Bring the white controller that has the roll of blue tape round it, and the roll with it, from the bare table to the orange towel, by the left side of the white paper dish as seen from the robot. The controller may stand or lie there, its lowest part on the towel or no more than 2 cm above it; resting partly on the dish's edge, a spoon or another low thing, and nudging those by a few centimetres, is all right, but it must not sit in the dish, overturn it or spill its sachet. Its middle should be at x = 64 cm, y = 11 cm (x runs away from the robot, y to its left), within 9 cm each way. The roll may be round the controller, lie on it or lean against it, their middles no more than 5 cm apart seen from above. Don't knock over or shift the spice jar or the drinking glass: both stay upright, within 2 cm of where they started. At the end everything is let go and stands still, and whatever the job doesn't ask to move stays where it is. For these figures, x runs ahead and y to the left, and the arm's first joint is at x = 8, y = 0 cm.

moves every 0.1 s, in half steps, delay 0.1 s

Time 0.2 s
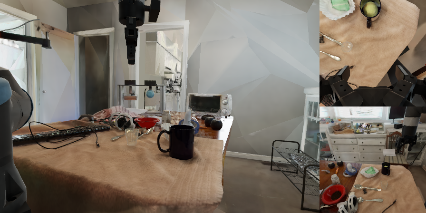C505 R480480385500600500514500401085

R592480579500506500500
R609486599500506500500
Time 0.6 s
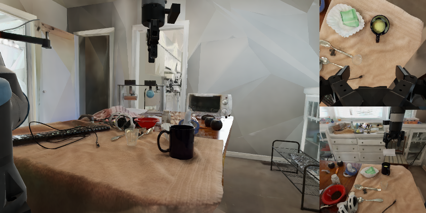C505 R499477401501600500510500401085

R635534652499506502500
R632556663499506502500
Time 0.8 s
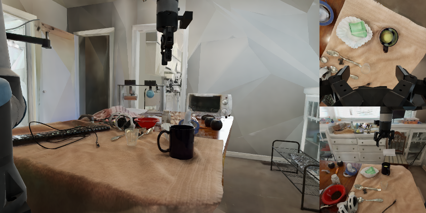C505 R511479414500600500508500400085

R621576671500508500500
R610594674500508500500
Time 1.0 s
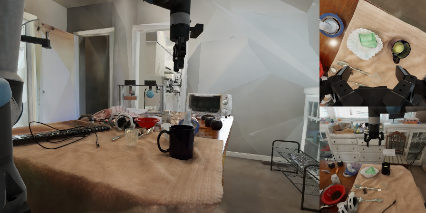C505 R520483425500600500507500400085

R594610670500508500500
R578620658498506501500
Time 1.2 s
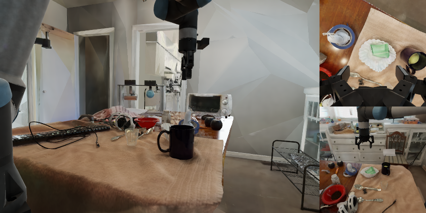C505 R530491441500600500504500400085

R559624643499506502500
R543620625
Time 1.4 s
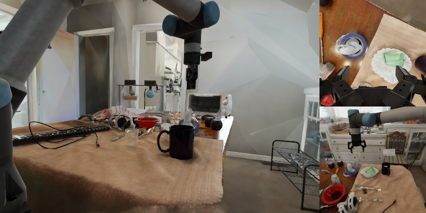C505 R538504458500600500502500400085

R530606602499504502500
R518584576
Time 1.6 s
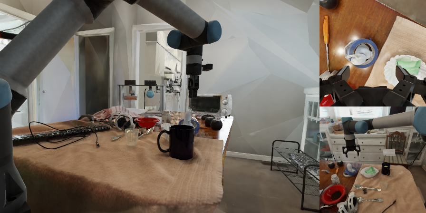C505 R541511466500600500501500400085

R507556546498504501500
R502530520
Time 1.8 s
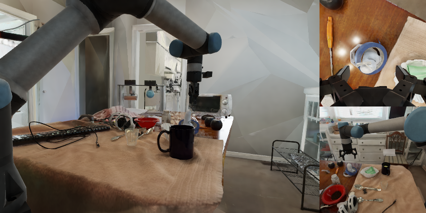C505 R543519474500600500500500400085

R497512505
R498506501
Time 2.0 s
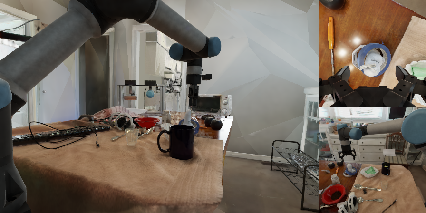C505 R543520474500600499499499400085

R498506501
R498506501
R498506501
R498504499
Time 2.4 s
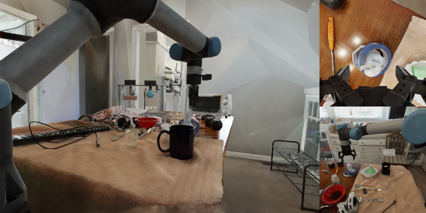C505 R543520474500600499499499400085

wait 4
R488506501
R478508504
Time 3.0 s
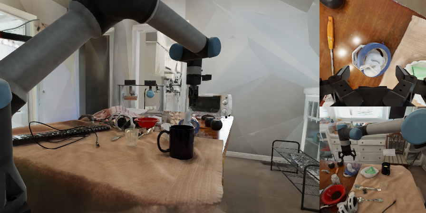C505 R542520474500600499499499400085

R471510507
R480512504
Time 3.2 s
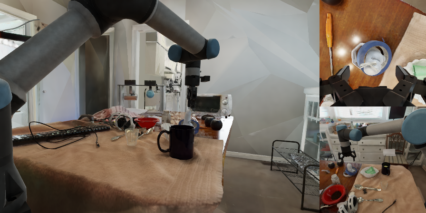C505 R539522475499600499499499400085

R490520501
R498522501
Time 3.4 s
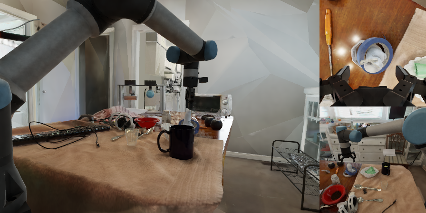C505 R538524475499600499499499400085

R499524502
R500528500
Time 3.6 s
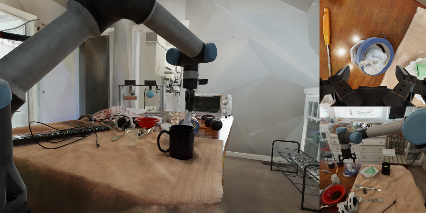C505 R538526475499600499499499400085

R500532500
R500526500
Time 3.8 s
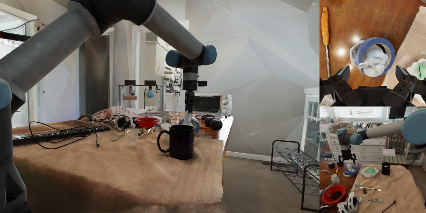C505 R538528475499600499499499400085

R500520500
R500512500
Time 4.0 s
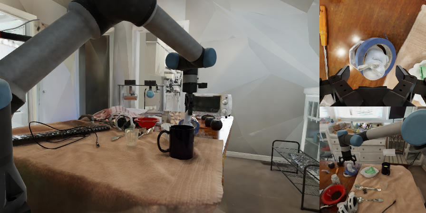C505 R538531475499600499499499400085

R500510500
R502504499502500499460
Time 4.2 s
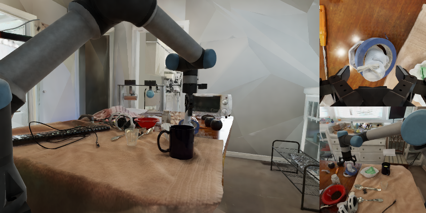C505 R538532475499600499499499400085

R502502499502500499460
R500498500500500500460
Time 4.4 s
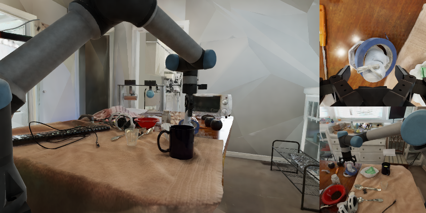C505 R538532475500600499499499400075

R500492500500500500460
R500492500500500500460
